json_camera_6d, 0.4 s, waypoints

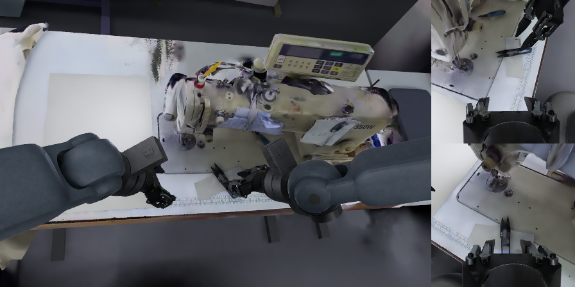R 42 89 872, -46 5 89, 79 -44 43, 47. L -109 95 800, 26 20 95, 44 85 -30, 66. Camera 840, 24 -42 -88
{"right": {"position": [0.042, 0.089, 0.872], "rotation": [-0.411, -0.897, -0.161, 0.789, -0.439, 0.431], "gripper": 0.047}, "left": {"position": [-0.109, 0.095, 0.800], "rotation": [0.861, -0.491, -0.130, 0.438, 0.847, -0.300], "gripper": 0.066}}

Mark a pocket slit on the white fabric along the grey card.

{"right": {"position": [0.034, 0.090, 0.879], "rotation": [-0.410, -0.898, -0.161, 0.790, -0.438, 0.429], "gripper": 0.046}, "left": {"position": [-0.104, 0.095, 0.807], "rotation": [0.875, -0.471, -0.113, 0.424, 0.858, -0.291], "gripper": 0.066}}
